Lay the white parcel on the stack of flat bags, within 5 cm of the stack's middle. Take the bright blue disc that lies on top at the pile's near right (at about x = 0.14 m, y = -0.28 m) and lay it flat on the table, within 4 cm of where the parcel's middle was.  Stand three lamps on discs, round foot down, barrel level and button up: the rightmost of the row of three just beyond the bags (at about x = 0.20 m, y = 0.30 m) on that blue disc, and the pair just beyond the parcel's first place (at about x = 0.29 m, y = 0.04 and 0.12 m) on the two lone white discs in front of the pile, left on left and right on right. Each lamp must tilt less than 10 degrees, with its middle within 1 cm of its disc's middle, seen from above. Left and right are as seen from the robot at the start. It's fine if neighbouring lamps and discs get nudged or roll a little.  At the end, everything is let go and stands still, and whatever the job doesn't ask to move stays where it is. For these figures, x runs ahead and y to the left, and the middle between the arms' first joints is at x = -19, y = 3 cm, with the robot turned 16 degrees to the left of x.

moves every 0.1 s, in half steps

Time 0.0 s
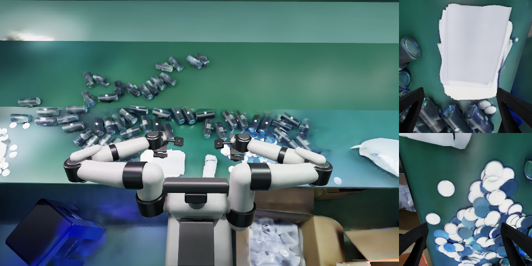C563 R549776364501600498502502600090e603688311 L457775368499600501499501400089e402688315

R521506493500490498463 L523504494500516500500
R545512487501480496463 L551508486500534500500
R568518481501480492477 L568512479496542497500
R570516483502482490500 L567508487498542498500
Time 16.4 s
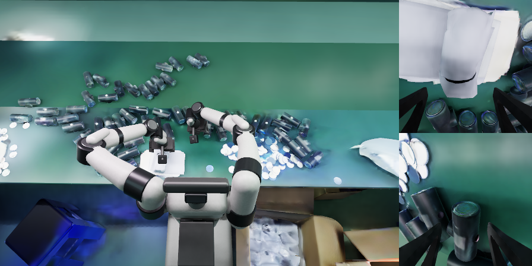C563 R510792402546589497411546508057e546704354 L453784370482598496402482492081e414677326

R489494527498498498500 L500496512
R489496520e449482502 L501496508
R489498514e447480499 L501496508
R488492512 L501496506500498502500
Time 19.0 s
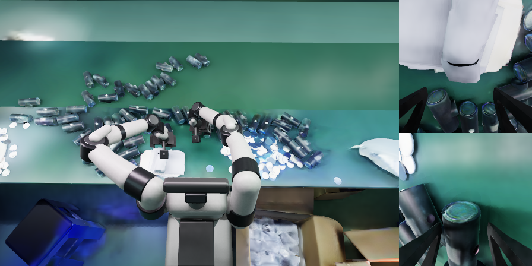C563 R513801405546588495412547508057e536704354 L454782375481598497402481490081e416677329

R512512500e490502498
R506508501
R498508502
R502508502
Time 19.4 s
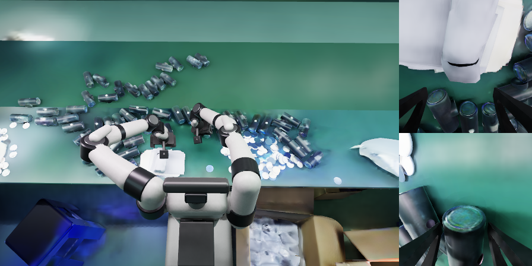C563 R515803405547588495412547509057e535705354 L454782375481598497402481490081e416677329

R506508501
R504506501
hold
hold
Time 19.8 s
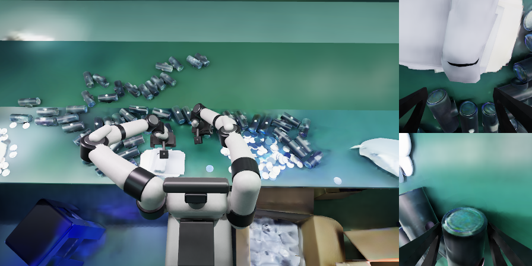C563 R516804405547588495412547509057e535705354 L454782375481598497402481490081e416677329

hold
hold
hold
hold
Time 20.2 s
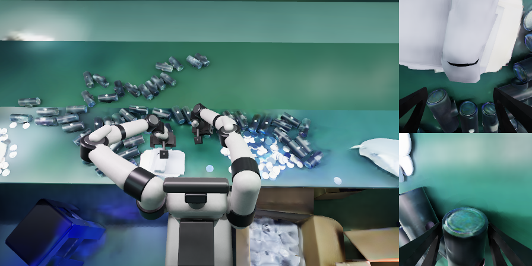C563 R516804405547588496412548509057e535705354 L454782375481598497402481490081e416677329

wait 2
R500500500500500502492 L498500500500500500492
R500500500500500502492 L500500502500500500492
R500500500500500500485 L500500502500500500485
R502498500500502500485 L500500500500500500485
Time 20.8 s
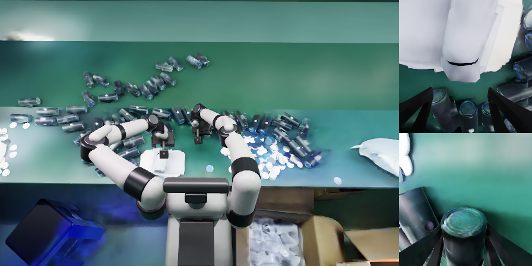C563 R516804405547588496412547508047e535705354 L454782376481598497402481490067e416677329

R500498500500500500485 L500500498498500500489
R502500500500500500485
R502500500500502500492
R502500500500500500492
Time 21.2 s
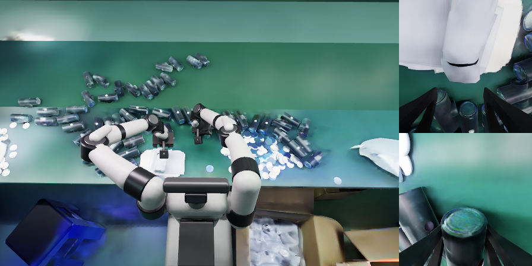C563 R516804406547588496412547509046e535705354 L454782375482598496402481490057e416677329

R502500500500500500492
R500470500 L504502513500498502500
R496440499 L508506526499496506500
R501444506 L509504520
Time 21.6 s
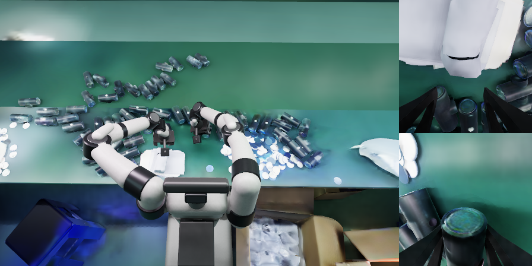C563 R513798404544590495411544508046e539701354 L455782378479598495403479489057e418679331

R519448497509506510490 L512506516499496504500
R527448474510512524490 L510508524499492506500
R531462483507510517490 L509506520501496504500
R539468484512512516490 L510506514499496504500
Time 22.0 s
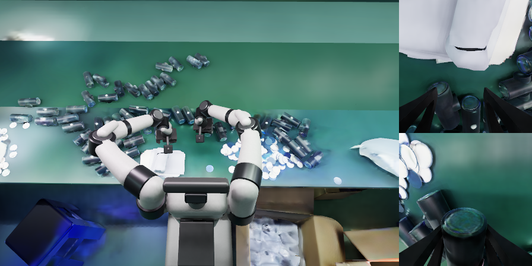C563 R516790401532595498407532515046e552690351 L456783382476597494404475486057e420681335

R530478454514510527490 L506508513499494508500
R526484456507506519490 L508506512499494504500
R539484470509512518490 L510504512499496504500
R532486457513514529490 L505504517499492508500
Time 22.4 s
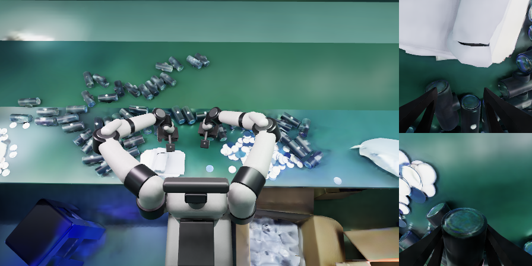C563 R519787393518598503404517522046e564682346 L457784384473596492405472484057e422682337

R528492456507506519490 L508504513499494504500
R539496462507510517490 L512506512499496504500
R532494455514510527490 L508508515499494506500
R527494462511508520490 L508504512501494504500
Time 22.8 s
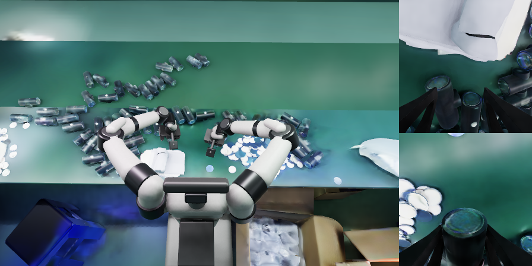C563 R524786380498600508404496528046e577676336 L459785387469595491408467479057e425685341

R539502460509510518490 L510504512501494504500
R530496454513510529490 L506506515499494508500
R523496459509508522490 L508506512499496506500
R535504461507510519490 L510506512499494504500
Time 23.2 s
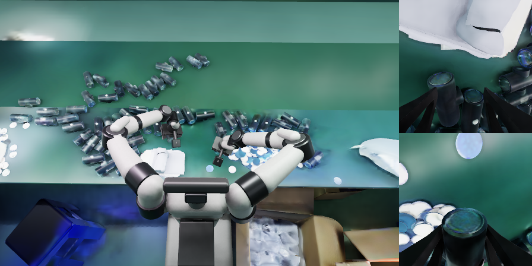C563 R530787372486598513408482533046e585674327 L460786390465593490410464477057e428686343

R523498457513510531490 L510506516499492506500
R526500452514514535490 L511508520499490508500
R532508455513516533490 L513508518499492508500
R520502465513514535490e542522444 L513508518499492508500
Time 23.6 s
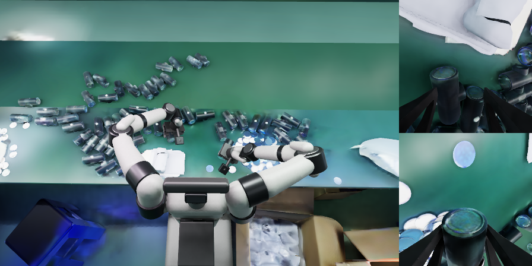C563 R534785364462589527419454537046e593674315 L462787394461591486414458471057e433690346

R516502464513512535490e539526446 L513508518499492508500
R520506463513514535490 L515510519499494506500
R518504464513512535490 L515510517499496504500e538504516
R519506459513512535490 L513508516e536500514
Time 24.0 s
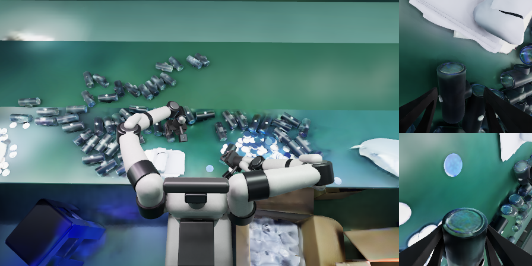C563 R536784358443572540438431537046e599679307 L464790397457589483417454468057e438693349

R525510460513514535490e524534467 L513506520
R526512456507510521490e522528465 L513504520
R523510459500506510490 L512504514
R511502467501502508490 L507508505
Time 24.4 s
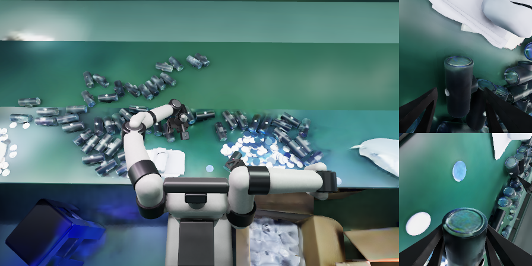C563 R541787350437563546450422538046e602683301 L466790401458589483417455467057e442693351

R507502473501500506490 L505506507e519496505
R506504475 L503502507e522492504
R505500485501500504490 L503500505
R501504492 L503502505
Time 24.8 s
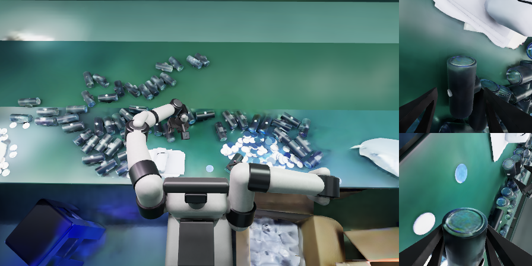C563 R542787347436561547451421537046e604684298 L466791401457589483417454468057e445693352

R500512490 L498508502
R498514488 L496510499
R497510495 L494510499
R498506502 L492514497
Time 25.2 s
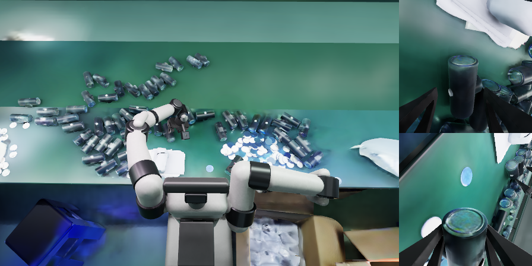C563 R542790346436561546452421538046e605687298 L466792402458589484417455467057e445694352

R498506502 L492512499
R498502502 L494508499e510496502
L496504501e510494502
hold
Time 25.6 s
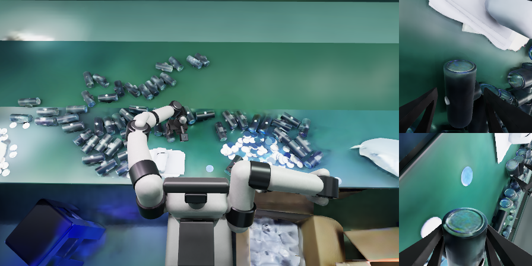C563 R542790346436561546452421538046e605687298 L464794400457589483418453468057e446694352

L505496505
L503496505
hold
hold
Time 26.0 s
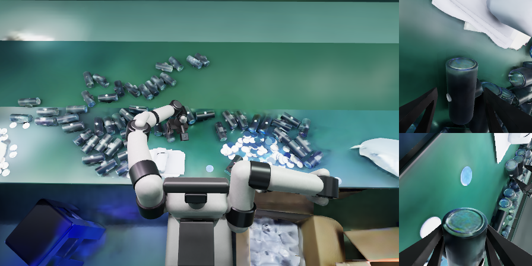C563 R542790346435561547452420537046e605688299 L465794401457589484417454468057e446694352

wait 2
R499524504 L494510497
R497544506 L491520494
R494550499 L487524494
R491536490 L483528493
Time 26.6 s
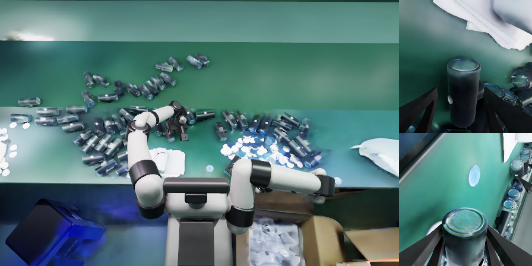C563 R541797347435560547452420537046e606694301 L464796401458590484417456467057e446695352

R497522495 L483530493
R498514498 L485526493
R499510504 L489522492
R498508502 L491518494
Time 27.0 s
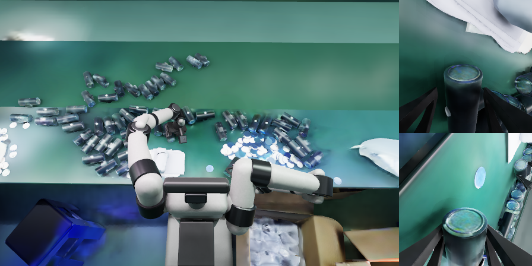C563 R541799347435560547452420537046e606697301 L462800400458590484417456467057e445697352

R498508500 L490516496
R498506500 L490516496
R500506502 L493514495
R498506502 L493514495
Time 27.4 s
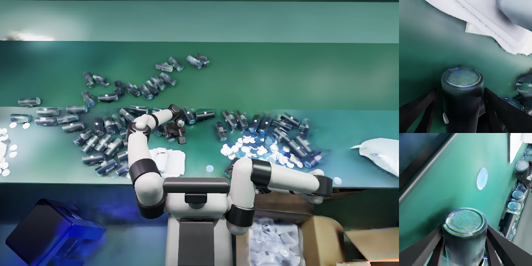C563 R541800347435560547452420537046e606698301 L461802400458590484417455467057e445698352

R498506502 L492514497
R498504502 L494510497
R498504500e505508493 L496506497
Re505508493 L498504498
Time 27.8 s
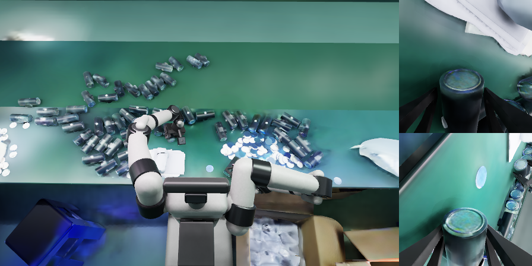C563 R541800348435559548453419535046e606699301 L461803400458589484417455467057e445699352

R501504494 L498504498
R504504490 L498504498
R503502496 L498504498
R502502498 L498504498
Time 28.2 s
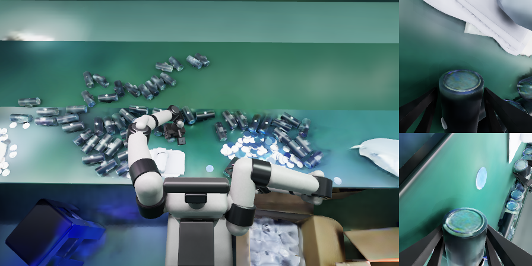C563 R541801347435559547453420536046e606699301 L460803399458589484417455467057e445699352

R504502501
hold
hold
hold
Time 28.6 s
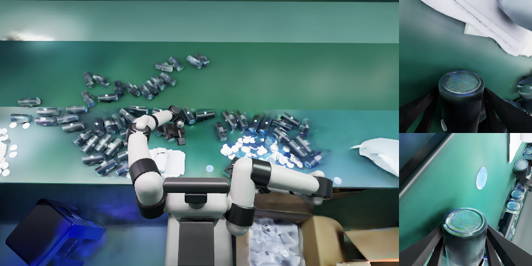C563 R541801347435560547453420536046e606699301 L460804399458589484417455468057e445699352

hold
R500502498500500500517 L500500500500500500492
R500502498500500500517 L500500500500500500492
R500500500500500500513 L500500500500500500485
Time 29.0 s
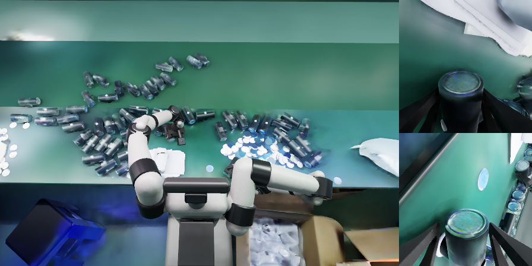C563 R541801347435560547453420537061e606699300 L460804399458589484417455468048e445699352

R499498504 L500500500500500500485
R499498504 L502500500500500500485
R499498504 L502500500500500500485
R500498502 L502500500500500500492
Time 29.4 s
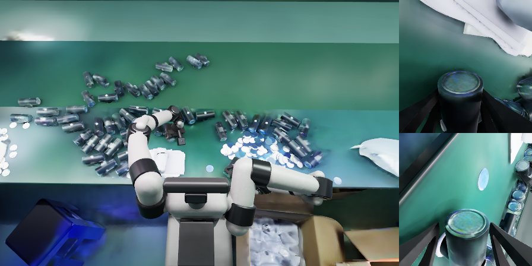C563 R541801347435560547453420537062e606699300 L460804399458589484417455468045e445699352

L502500500500500500492
R509486493493500491500 L504470501500500500492
R521476485487500482500 L504440501
R522476489490500486500 L499444504
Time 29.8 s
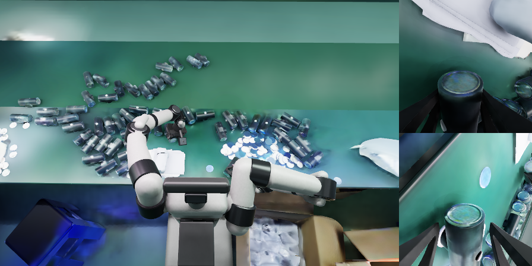C563 R543798346440567544447425540062e606693298 L463799398459590484416455470045e444696351

R527468482488502484500 L489458504505498493490
R531452475484502477500 L494474487503500482490
R528452480487502482500 L496482485503502484490
R515460517493494479500 L496480485505502483490
